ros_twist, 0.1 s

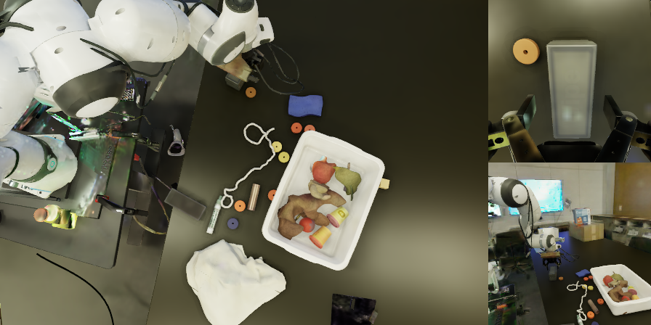R 475 438 68, 1 1 -100, -94 35 0, 81. Camera 568 -47 1139, -3 15 -99, 98 18 0

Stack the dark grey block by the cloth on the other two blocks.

twist: {linear: {x: -0.053, y: -0.271, z: 0.044}, angular: {x: -0.02, y: 0.00, z: -0.74}}
gripper: {position: 0.080}
